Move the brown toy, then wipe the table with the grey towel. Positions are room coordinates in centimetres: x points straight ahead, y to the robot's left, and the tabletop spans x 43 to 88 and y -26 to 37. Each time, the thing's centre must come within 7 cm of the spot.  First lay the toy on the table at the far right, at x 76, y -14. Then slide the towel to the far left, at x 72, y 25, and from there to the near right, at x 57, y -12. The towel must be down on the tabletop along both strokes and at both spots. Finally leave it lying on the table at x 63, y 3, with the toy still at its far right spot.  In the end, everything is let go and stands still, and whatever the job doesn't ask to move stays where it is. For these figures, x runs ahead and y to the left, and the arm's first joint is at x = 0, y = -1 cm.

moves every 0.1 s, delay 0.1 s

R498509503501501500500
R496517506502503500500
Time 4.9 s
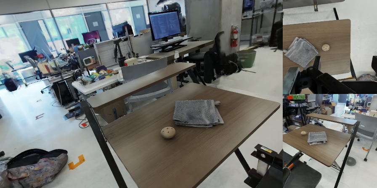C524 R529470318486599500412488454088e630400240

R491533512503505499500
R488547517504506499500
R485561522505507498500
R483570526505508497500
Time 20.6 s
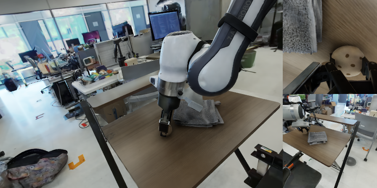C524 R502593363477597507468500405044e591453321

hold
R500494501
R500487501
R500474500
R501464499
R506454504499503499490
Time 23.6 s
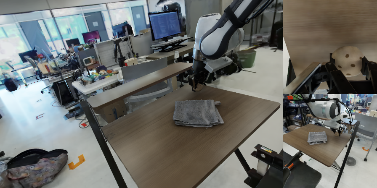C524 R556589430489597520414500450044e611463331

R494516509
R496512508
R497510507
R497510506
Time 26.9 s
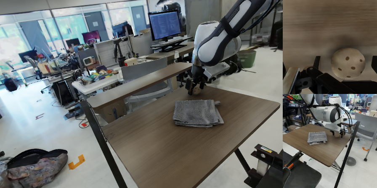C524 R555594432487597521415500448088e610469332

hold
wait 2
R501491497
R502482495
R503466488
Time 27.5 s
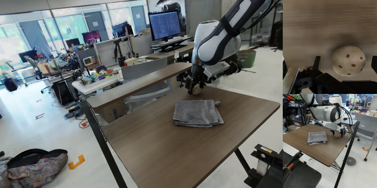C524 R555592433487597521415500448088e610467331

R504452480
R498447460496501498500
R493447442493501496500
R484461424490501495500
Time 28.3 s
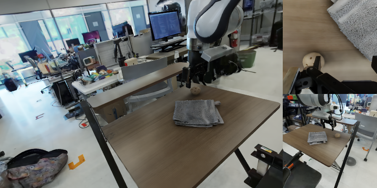C524 R547574407493599510416500446088e608443322

R480495434491502493500
R486494451494502495500
R490494465496502497500
R494495480498502499500
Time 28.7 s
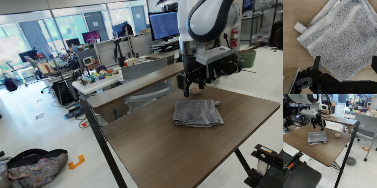C524 R540573386500600500416500446088e603436317

R497496490
R499496496
R498496498
R498496499
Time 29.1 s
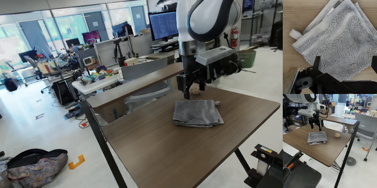C524 R540573384500600499415500447088e602435316

R498496499
R498497499
R498499499
hold
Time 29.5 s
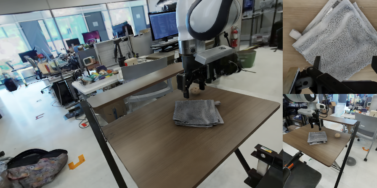C524 R539572384500600499415500448088e602435316

hold
hold
hold
R500506501501500499460
R500511501501500499460
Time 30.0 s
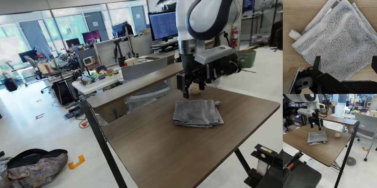C524 R539572384500600499414500448086e602435316

R500520502501500500460
R499528504501499500464
R498536507501499500473
R497541510502499500483
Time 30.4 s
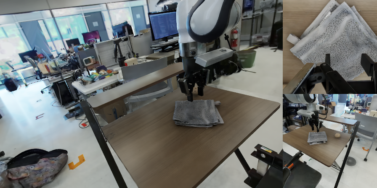C524 R540576381500600497414499449048e602437317

R496540513503499500492
R494537515504499500500
R493530516504499500500
R493524515504499500500
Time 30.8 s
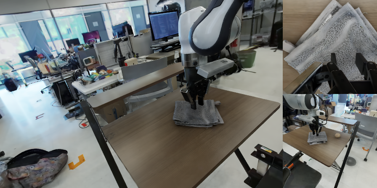C524 R540584381501600496414499449040e601441319

R489517514504499500500
R485512513504499500500
R476510510504499500500
R470509508504499500500
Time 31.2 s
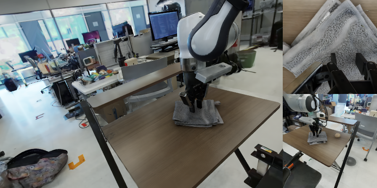C524 R538587381500600497414498449040e598444320

R461509505503499500500
R455510503503499499500
R449510501
R445510499
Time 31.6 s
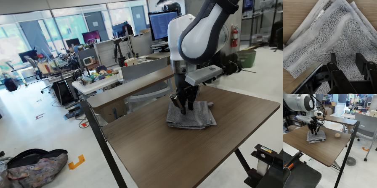C524 R528587380499600498414499448040e594446319

R443511499
R443511500
R443512500
R442512500
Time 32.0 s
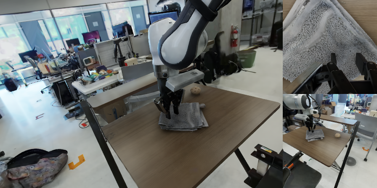C524 R510586376500600499415500448040e585452317

R441513500
R441513499
R442513500
R445513500
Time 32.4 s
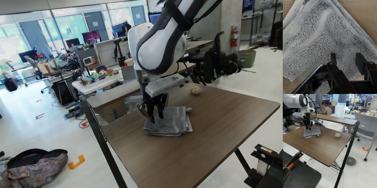C524 R495586373501600499415500447040e578458315

R451514501
R457514502
R465514504
R472514505
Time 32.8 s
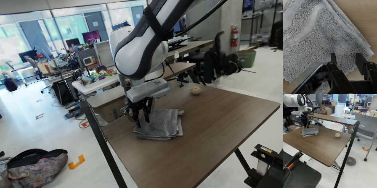C524 R481586370501600499415500447040e570467311

R482513507
R489512507
R494512507
R496511506
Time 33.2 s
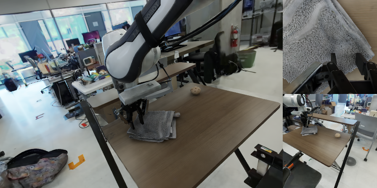C524 R477587370501600499415500448040e568472310

R497510505
R497510504
R497508504
R498506504
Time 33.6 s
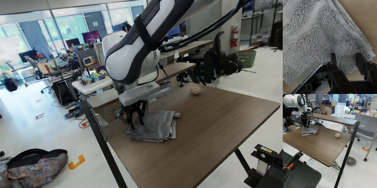C524 R476588371501600499414500449040e567475309

R499503503
R500502503
R501502502
R502501501
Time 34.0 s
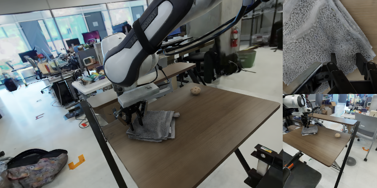C524 R476589372501600500414501449040e566477309

R502501500
R502500500
R502500500
R502500500
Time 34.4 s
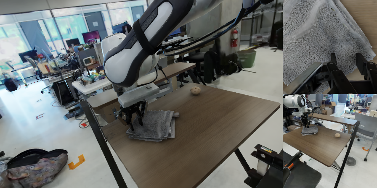C524 R476589372501600500415501448040e566477309

R502500500
hold
hold
hold
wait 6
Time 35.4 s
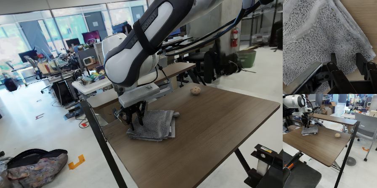C524 R476589372501600500415501448040e566477309

hold
hold
hold
hold
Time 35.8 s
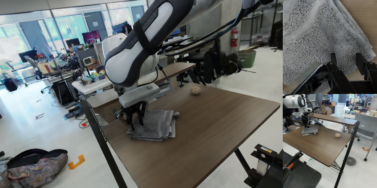C524 R476589372501600500415501448040e567477309

hold
hold
R500492499
R500485499
R504476501
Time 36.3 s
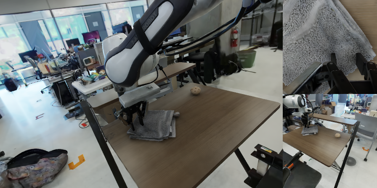C524 R477589372501600500415501448040e567476309

R508467504
R521469509
R533475512
R538492512
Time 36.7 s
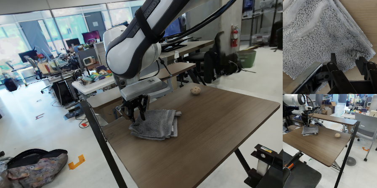C524 R482583374502600500415501448040e570469311

R538506511
R525516506
R512521502
R501517501
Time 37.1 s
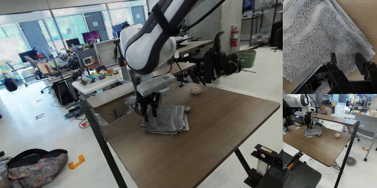C524 R493588377502600498414501449040e575464314

R493513501
R487507502
R483505501
R476505498
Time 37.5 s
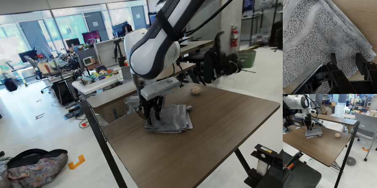C524 R494590376502600498414500448040e575465314

R470505497
R463505495
R459505494
R459505495
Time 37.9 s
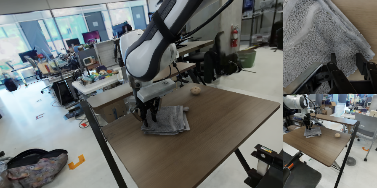C524 R488590374501600499416500446040e572467313

R461505496
R466505498501503500500
R471505500501503500500
R479505503501504500500
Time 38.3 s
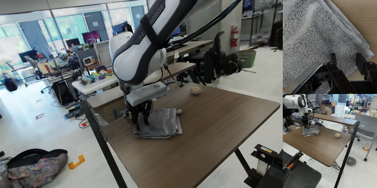C524 R480590371501600499416500445040e569471311

R484505504501504500500
R488505505501504500500
R490505504502504500500
R491504504502503500500
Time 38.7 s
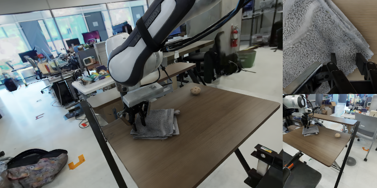C524 R478590371500600499416499445040e568474310

R491504504502503500500
R491504504502503500500
R492504504501503500500
R492504504501503500500
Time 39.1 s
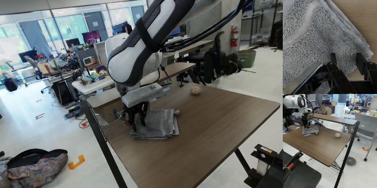C524 R478590371501600499416500446040e567474310

R492504504502503500500
R492504504502503500500
R492504504502503500500
R492504504
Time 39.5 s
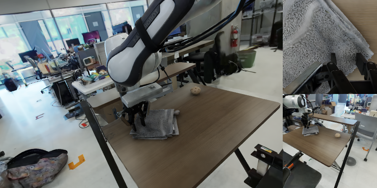C524 R478590371501600499416500446040e567474310

R492504504
R493504504
R493504504
R493504504
R493504504
R493504504
R493504504
R493504504
R493504504
R493504504
R489504503
R486504501
R480504499
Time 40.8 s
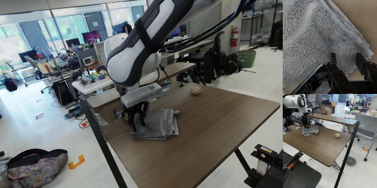C524 R478590371501600499416500446040e567475309

R476504497
R471504495
R468505495
R468505496501502501500
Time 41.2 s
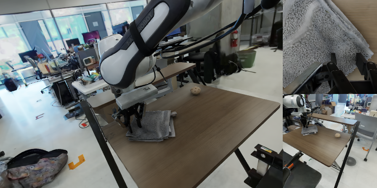C524 R473590368502600498416501446040e564481306

R469505497502503502500
R473505500502502502500e490563475
R478505501504502504500e494549479
R486504503503502503500
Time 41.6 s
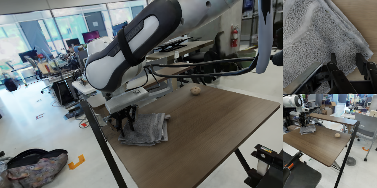C524 R465590365501600499416500446040e561491302

R493504506503502503500
R497504507502502502500
R498504507502502502500
R499504506
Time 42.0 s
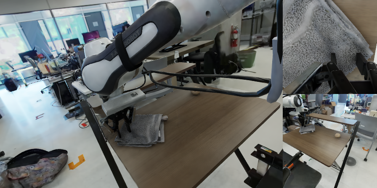C524 R463590365500600499415500447040e560495300

R499504506
R499504506e500516495
R499504506e500516495
R500504506501503501500e500516495
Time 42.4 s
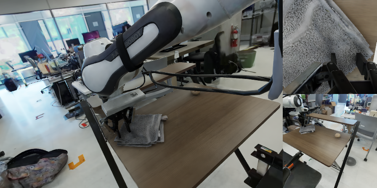C524 R463590365500600501417501445040e560495300

R503504509500505501500
R505504512500506501500
R506504512501505500500
R506503512501505500500
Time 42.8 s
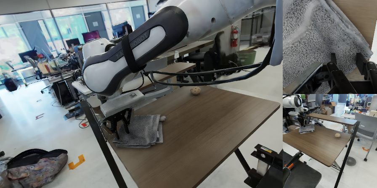C524 R462590363499600499417499445040e561496300

R506503512502505500500
R506503511502504500500
R506503511502504500500
R506503511502504500500
R506503511502504500500
R506497511502504500500
R507490511502504500500
R509480511502504500500e513460525
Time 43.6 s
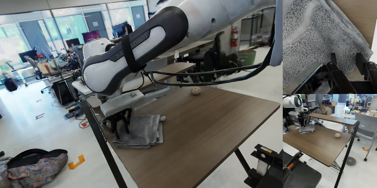C524 R462590364499600499417499445040e561495301

R511470511502504500500e518445532
R522467515502504500500e527432540
R533465519502504499500
R543472522502503498500
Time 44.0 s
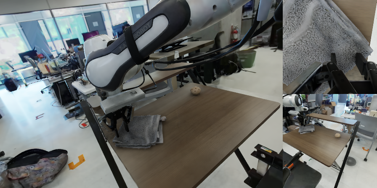C524 R464586365498600499416497446040e565487306

R547480521503503498500
R536485516503502499500
R529493512503502500500
R521496511504502500500
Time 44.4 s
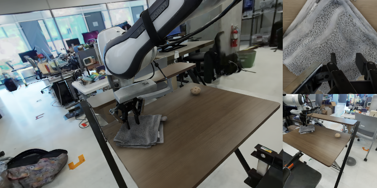C524 R474585368499600497416498446040e572477314

R517498511504502500500
R511499512505502500500
R506498514505502501500
R502497515505503501500
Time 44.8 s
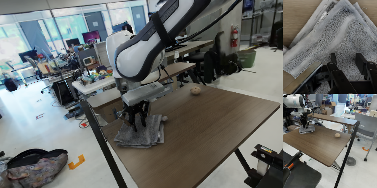C524 R479588368500600496416498446040e575474316

R501497515505503501500
R501499515505503500500
R501501515505503500500
R501504515505503500500
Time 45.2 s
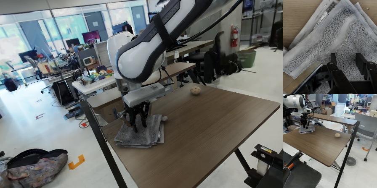C524 R479589368499600496416498446040e575474317

R501505515505503500500
R500504515505502500500
R500503515505502500500
R500503515505502500500
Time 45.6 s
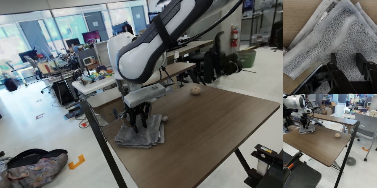C524 R480590368499600496416498446040e575475317

R500503515505503500500
R500502515505503500500
R500502515505503500500
R500502515505503501500
R500502515505503501500
R505502516505503500500
R510502517505502500500
R520502518505502500500
R529501519505502500500
R542501520505503500500
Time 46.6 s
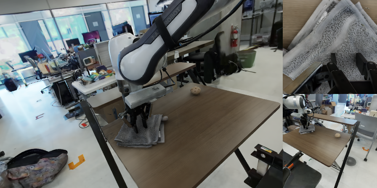C524 R481590368498600497416497446040e577473318

R552500520504503499500
R561499520504503499500
R566499518504502498500
R569499516504502498500
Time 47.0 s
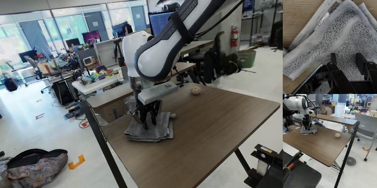C524 R493591372497600497415496447040e585467322

R569498514504501498500
R568498513504501498500
R568498512504501498500
R567498512503500498500
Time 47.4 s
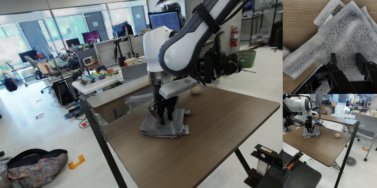C524 R508591375498600498415497448040e595460325

R566498512503500498500e528470499
R565498513503499499500e527471498
R564498513503499499500
R563497511
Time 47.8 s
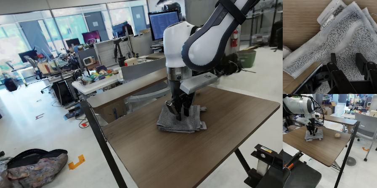C524 R528591378499600499414498449040e605452326

R563497511
R562497511
R561497512
R560497512
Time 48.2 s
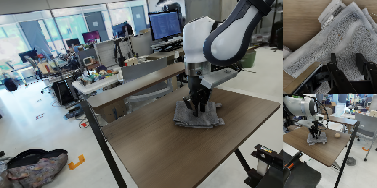C524 R546591380499600498414498449040e613447326

R560498513503498500500
R556498513503498500500
R554498513503498499500
R547498512503497499500
